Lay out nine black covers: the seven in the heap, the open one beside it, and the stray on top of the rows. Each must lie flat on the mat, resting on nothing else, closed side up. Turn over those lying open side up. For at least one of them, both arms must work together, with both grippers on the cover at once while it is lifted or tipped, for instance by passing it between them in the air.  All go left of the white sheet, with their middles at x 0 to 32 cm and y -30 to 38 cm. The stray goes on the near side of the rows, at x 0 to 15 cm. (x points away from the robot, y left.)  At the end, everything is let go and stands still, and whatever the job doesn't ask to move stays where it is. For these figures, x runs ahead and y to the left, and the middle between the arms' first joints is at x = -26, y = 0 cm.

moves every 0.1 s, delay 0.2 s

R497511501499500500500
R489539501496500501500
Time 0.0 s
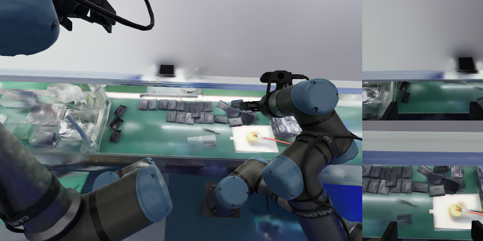C561 R567648352500587550600500500087 L446573357501587549600502496088

R480577501493501502500
R475606498490501503500
R477615494489502502500
R483604490490501502500
R489572491494501501500
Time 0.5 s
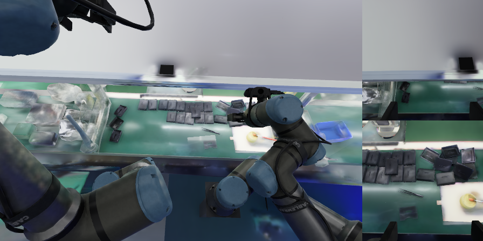C561 R560682351498592540600503498087 L446573357501587549600502496088

R495534495
R498508499
hold
hold
hold
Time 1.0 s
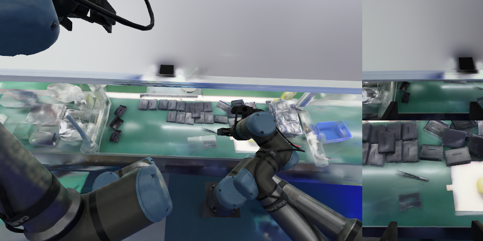C561 R557700349498593535600504497087 L446573357501587549600502496088

R498500503
R494501509
R487503519501500498500
R480506528
R473509537502500497500
R469514542502499497500
R465520546503499496500
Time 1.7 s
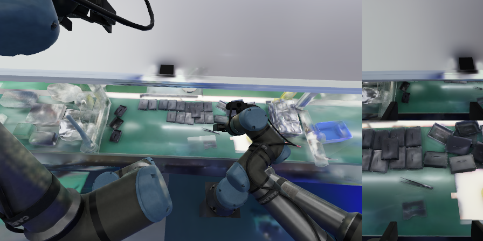C561 R550701359499593537600502497087 L446573357501587549600502496088

R464526548503499496500
R463532548504500496500
R464538545504499496500
R466543541504499496500
R469546537503499496500
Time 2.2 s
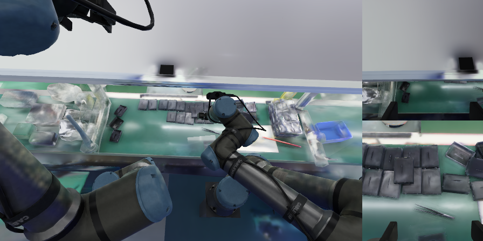C561 R535712380504591542600496498087 L446573357501587549600502496088

R473547532503500496500
R478546527503500496500
R483544521504499496500
R487539516503499497500
R491533511503499497500
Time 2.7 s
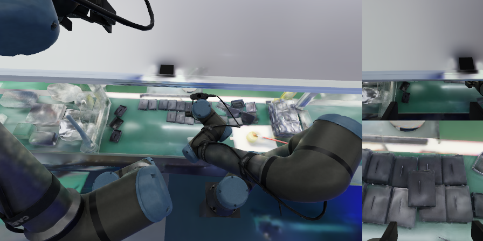C561 R523733395509588547600491499087 L446573357501587549600502496088

R494525508
R497516504
R499507502
hold
hold
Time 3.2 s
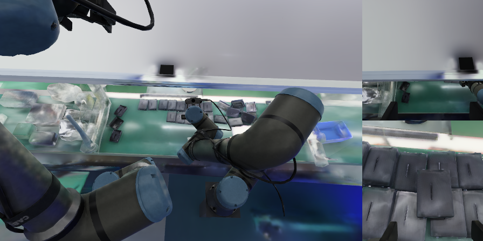C561 R520743398511586549599488500087 L446573357501587549600502496088

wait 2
R500502505500500500495
R501503509500500500495
R501504514500500500490
R502503515501500500495
R502504516501500500490
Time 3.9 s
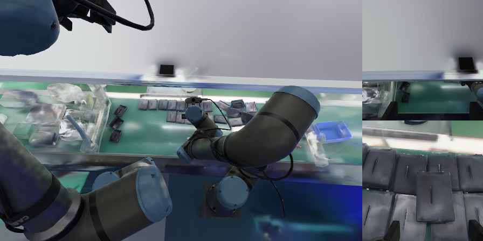C561 R521744401511586549599488500082 L446573357501587549600502496088

R502504515501500500495
R502505515500500500491
R501506514
R501504509
R501506506
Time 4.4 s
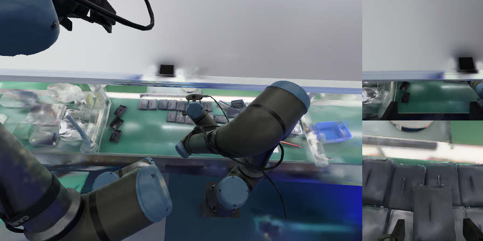C561 R522746407511586550599488499068 L446573357501587549600502496088

R501507505
R500507505
R500505504
R500505504
R500504503
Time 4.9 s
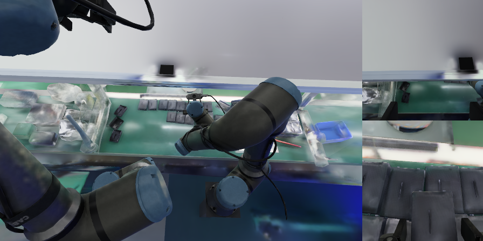C561 R522748410511586550599488499068 L446573357501587549600502496088

R499502501
R499500500500500500478
R500500500500500500478
R500500500500500500480
R500500500500500500493
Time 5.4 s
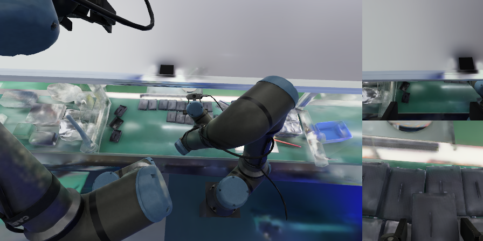C561 R522750410511586550599488499060 L446573357501587549600502496088

R500495499500500500493
R499491497500500500493
R499487495
R498487494
R499487492
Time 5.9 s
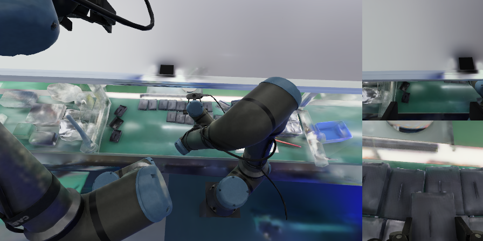C561 R522747410511586550599488500054 L446573357501587549600502496088

R498487491
R499492493
R500496497
hold
hold
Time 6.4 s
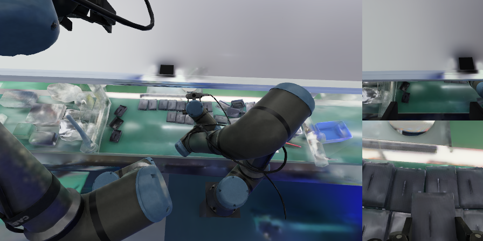C561 R521743407511586550599488500054 L446573357501587549600502496088

hold
R495500497
R483502487499500500490
R467504472498501499490
R455505459498502498490
R451504451499502497490
R454503448500502497490
R462501451501501497490
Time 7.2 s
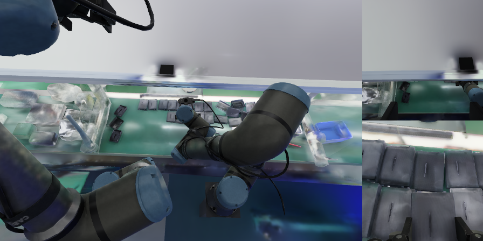C561 R507745394513587548599486498054 L446573357501587549600502496088

R471500460502501498490
R482500474
R492500488
R499500497
hold
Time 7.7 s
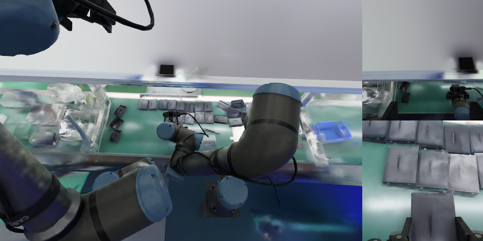C561 R495745379517586549598483497054 L446573357501587549600502496088

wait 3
R500504500
R500508501
R500512502
R501513502
R501509501
R501507501
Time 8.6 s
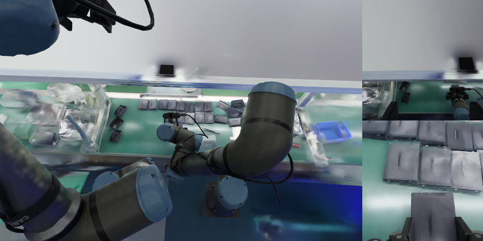C561 R495748379516586549599483496054 L446573357501587549600502496088

R501507501
R501508501
R501508500
R500505500
R500503500
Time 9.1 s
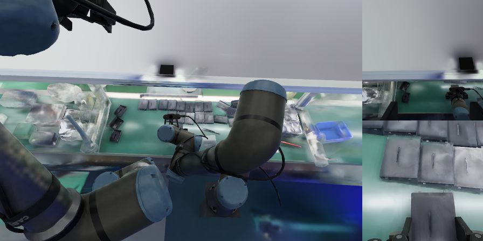C561 R495751379516586549599483496054 L446573357501587549600502496088

R500501500501500499514
R500500500501500499514
R500500500500500500514
R501501500499500500505
R499496499
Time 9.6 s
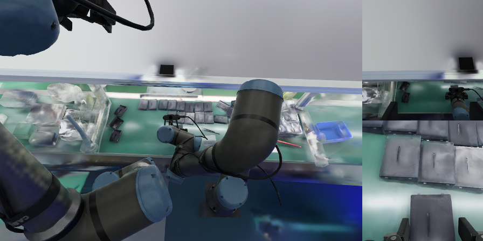C561 R495752380517585550598482496068 L446573357501587549600502496088

R498491498
R498487497
R498486497
R498485496501500500506
R498485496501500500506
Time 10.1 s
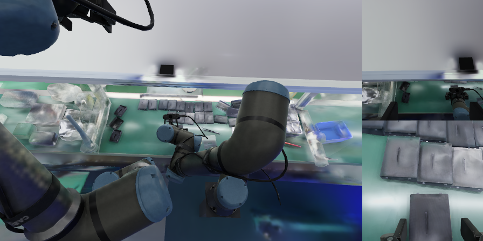C561 R495749379517585549598482497068 L446573357501587549600502496088

R499490498500500500506
R499495500
hold
hold
hold
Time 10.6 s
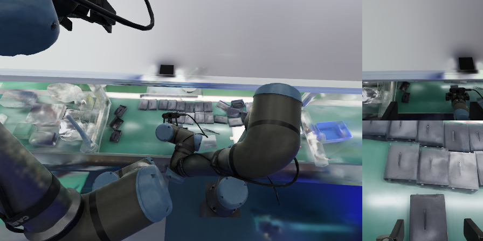C561 R495745378517585549598482496074 L446573357501587549600502496088

R502500501
R511501506499500500500
R524502513496500498500
R538502519494501497500
R548502522492501497500
R558502523491501498500
R566502523490500498500
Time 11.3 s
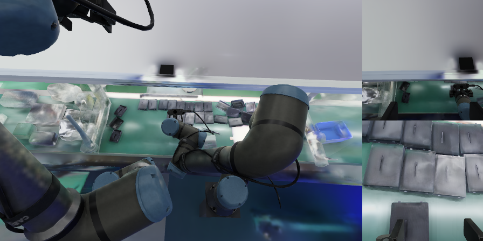C561 R504745382519587545598480497074 L446573357501587549600502496088

R572501521490500499500
R577501517491499500500
R579500513491499502500
R579499507493498502500
R577498503494498503500
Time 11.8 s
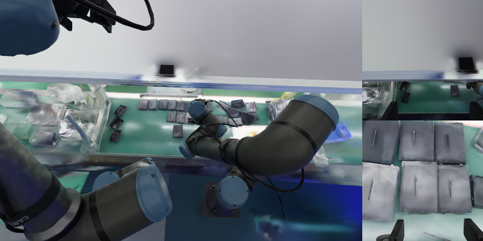C561 R539746391520593530598478501074 L446573357501587549600502496088

R573498498496498503500
R567498495496498503500
R558497493498498503500
R547496493499498503500
R536497493
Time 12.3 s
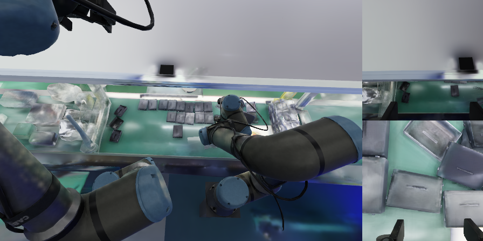C561 R571745390515596524598483505074 L446573357501587549600502496088

R522498494
R510499498
R502500499
hold
hold
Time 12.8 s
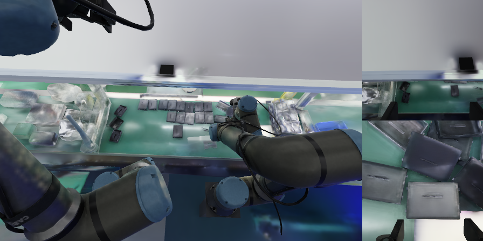C561 R580744388513596524599485506074 L446573357501587549600502496088

hold
R500502501503499500500
R501504502506499500500
R501507503512499501509
R502509505516499501509
R502510505517499500513
R502510505515499500505
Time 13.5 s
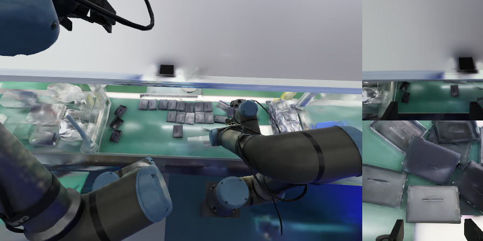C561 R580746389512592537599485505083 L446573357501587549600502496088

R502511505509500500505
R502512505504500500500
R502510505
R502508505
R501504503
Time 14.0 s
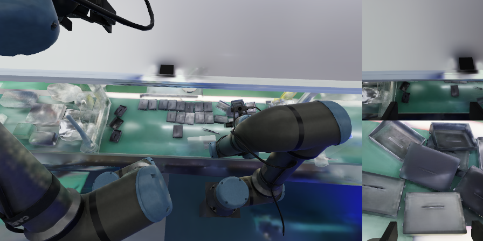C561 R581751391512586549599484504087 L446573357501587549600502496088

R500502501
R500500500500500500482
R500501500500500500482
R500500500500500500483
R500500500500500500492
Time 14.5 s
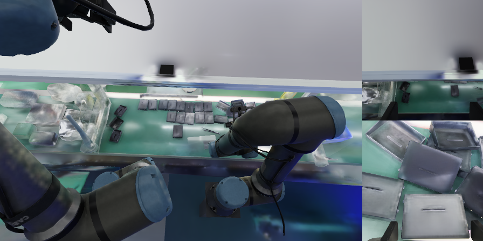C561 R581752392512586549599484504082 L446573357501587549600502496088

R500496498500500500492
R500492497500500500492
R499488496
R499487496
R499486495
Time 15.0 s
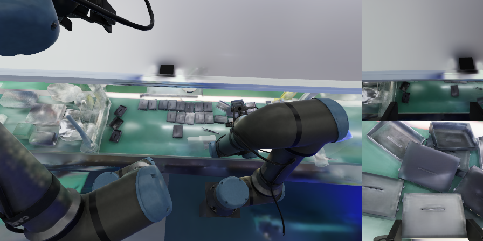C561 R581750391512586549599484504077 L446573357501587549600502496088

R499485494
R498485494
R498486494
R499492497
R500496498
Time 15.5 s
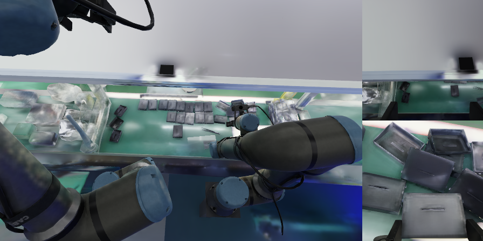C561 R581743389512586549599484504077 L446573357501587549600502496088

hold
hold
hold
hold
R494501505499497500490
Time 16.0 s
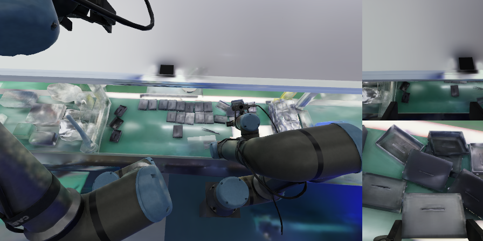C561 R581742388512586549599484504077 L446573357501587549600502496088

R475502516497489500490
R445503532494477499490
R415503542492466499490
R389503545491457499490
R369502540490452500490
R355501529490448500490
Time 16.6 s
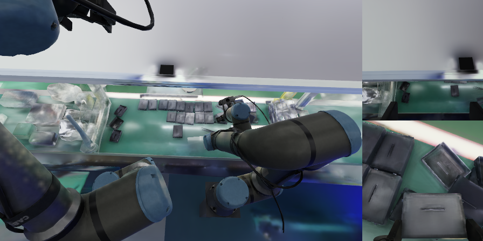C561 R555743402496590542590485541077 L446573357501587549600502496088

R350499514491447501490
R353498499492448501490
R364497486493453502490
R384496479494460502490
R411496477495469503490
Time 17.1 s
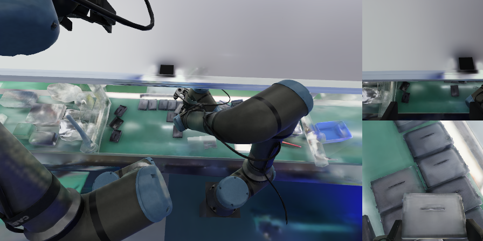C561 R490743409471594515532495594077 L446573357501587549600502496088

R444497483497480502490
R475499491499491501490
R494501498
hold
hold
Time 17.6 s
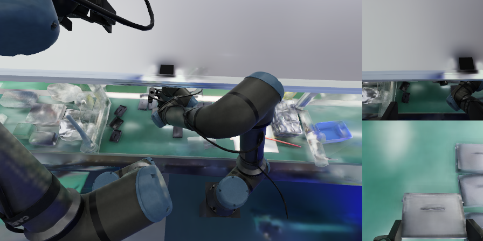C561 R465741403466594502504500600077 L446573357501587549600502496088

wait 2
R500506500
R499511500
R499515500
R498515500
R499511500
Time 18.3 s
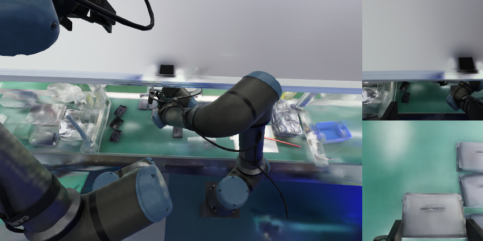C561 R465744403466594502503500600077 L446573357501587549600502496088

R499510500
R499509500
R499509500
R499507500
R499507499
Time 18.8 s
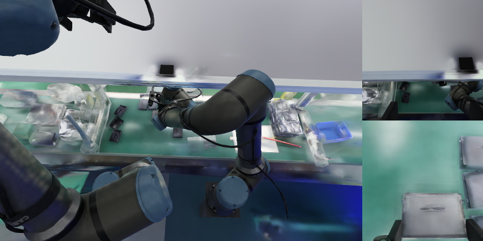C561 R465749403466594502503500600077 L446573357501587549600502496088

R499505499
R499503499
R500500500500500500514
R500500500500500500510
R500500500500500500510
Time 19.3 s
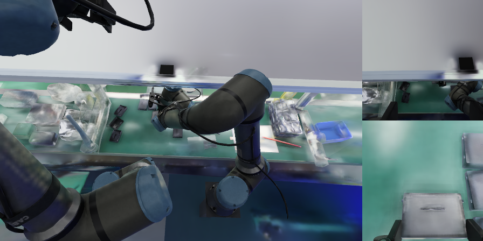C561 R464751403466594502503500600077 L446573357501587549600502496088

hold
R501496500
R502491500
R502486500
R502484501
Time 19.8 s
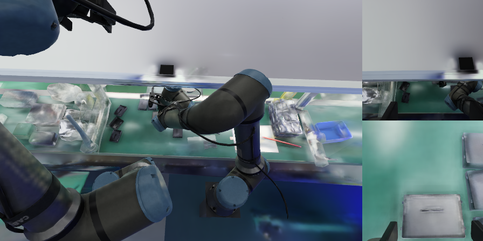C561 R465750403466594501503500600087 L446573357501587549600502496088

R501484501
R502484501
R501488501
R500493501
R499497501
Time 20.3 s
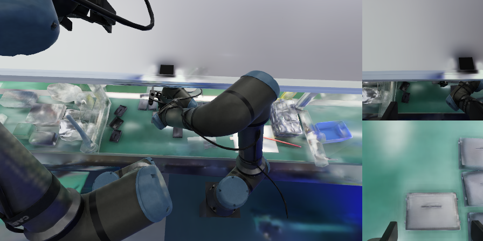C561 R466744403466594501503500600087 L446573357501587549600502496088

R499498501
R499498501
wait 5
R514501506500504498500
R554503520500514494500
R612506535501527488500
R666507536502540483500
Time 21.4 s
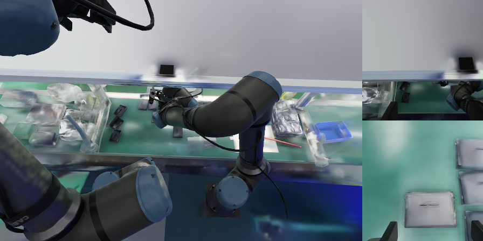C561 R469744405467594502506500600087 L446573357501587549600502496088

R621505521502529487500
R637504506501533486500
R659503489501537483500
R643502488501534486500
R630500471500531486500
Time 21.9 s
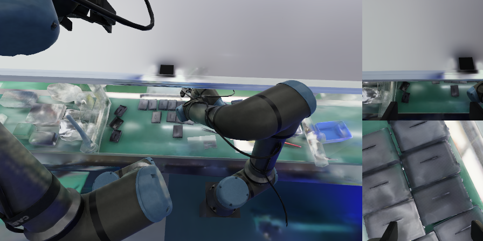C561 R537746413497599515558490580087 L446573357501587549600502496088

R622499457499531486500
R609499460499527487500
R576498463500520491500
R547499474500512494500
R540499477500511495500
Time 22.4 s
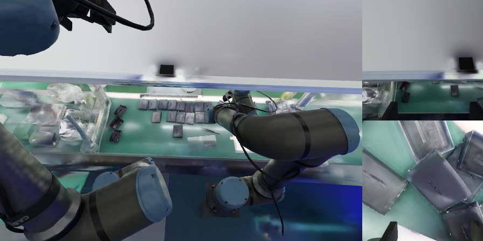C561 R585746398521597511583476551087 L446573357501587549600502496088

R510500494499503498500
hold
hold
R500502499
R500502499
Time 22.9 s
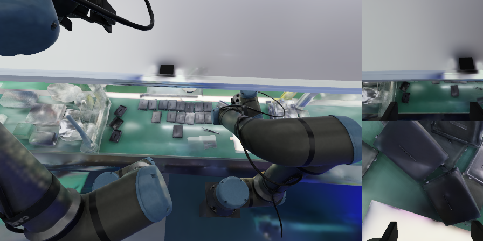C561 R595745393526596508586473543087 L446573357501587549600502496088

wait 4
R500500502501497501500
R500501504502494501500
R500502508504489502495
R499503510505486502495
R499503512506482502491
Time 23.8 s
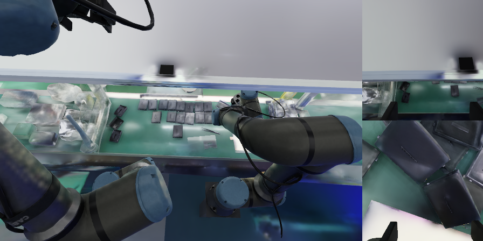C561 R595746394525596512583473548087 L446573357501587549600502496088

R499503513506481502500
R500503514506480502492
R500503514506481503500
R500503513505481503493
R499503513505481502500
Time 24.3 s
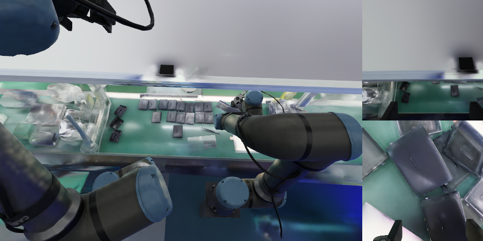C561 R595747400516595527567470567074 L446573357501587549600502496088

R499504512504485502494
R499505511504488501500
R501508507502494501500
R501509506501497500500
R501506503
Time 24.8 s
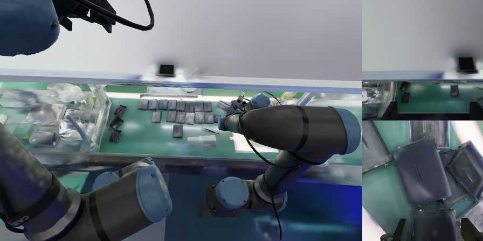C561 R595749405506593536552466579068 L446573357501587549600502496088

R500504503
R500504503
R500504503
R500502502
R500499501501500500479
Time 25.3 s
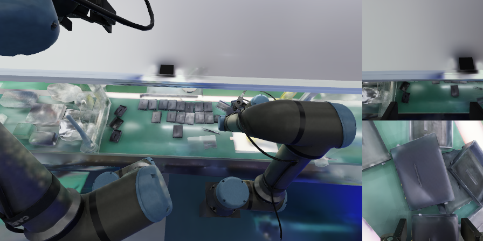C561 R595752406506593535552467579068 L446573357501587549600502496088

R500499501501500500479
R500500500500500500480
R500500500500500500491
R500496499500500500491
R500491499500500500491
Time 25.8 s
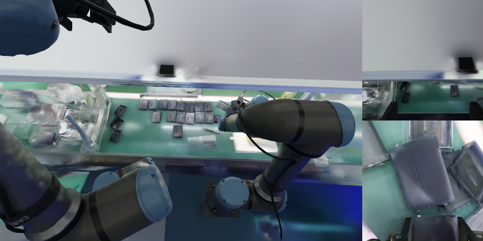C561 R595752406506593536552466579055 L446573357501587549600502496088

R499487497
R499485496
R499484495
R499485493
R499490496
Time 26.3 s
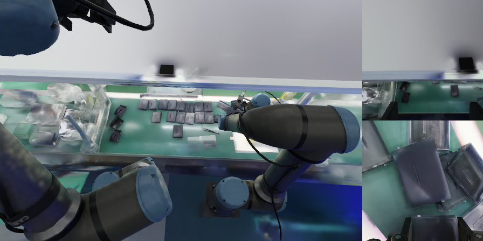C561 R595747404506593535552467579055 L446573357501587549600502496088

R500495498
hold
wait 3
R495499502500498500490
R482500506499491500490
R461501511497482499490
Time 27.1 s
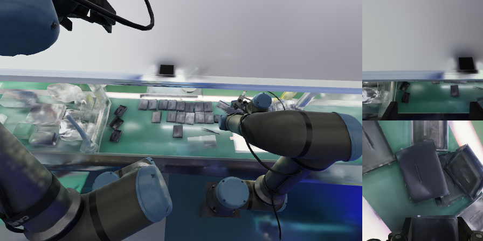C561 R594745403506593535552467579055 L446573357501587549600502496088

R440502514495473498490
R421503514493465498490
R406503511492458498490
R394502504491452498490
R385501494491448497490
